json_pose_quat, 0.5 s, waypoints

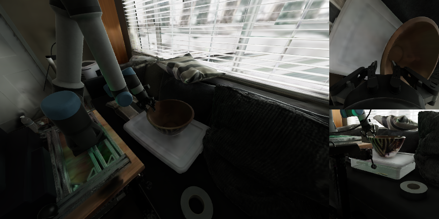R 389 -7 421, 20 -31 -93, 54 -76 37, 44. Camera 40 -546 905, 53 59 -61, 72 -70 -6
{"arm": {"position": [0.389, -0.007, 0.421], "rotation": [0.182, 0.936, 0.298, 0.048], "gripper": 0.044}}

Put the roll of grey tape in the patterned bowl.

{"arm": {"position": [0.377, 0.000, 0.476], "rotation": [0.171, 0.937, 0.303, 0.042], "gripper": 0.051}}
